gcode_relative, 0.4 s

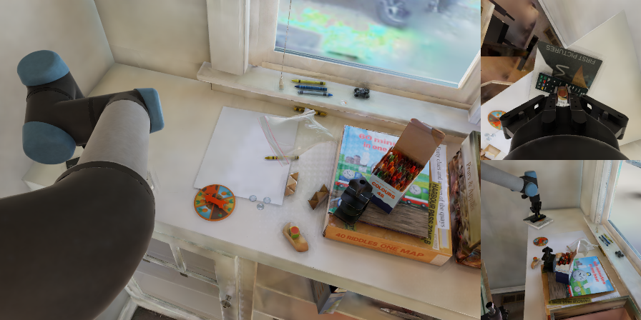R 548 480 63, 6 -4 -100, 52 86 0, 18. Camera 157 3 770, 56 20 -80, 32 -95 0

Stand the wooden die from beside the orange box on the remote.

G91 G1 X-0.5 Y0.1 Z0.0 A0.0 B-0.1 C0.6 S32.6
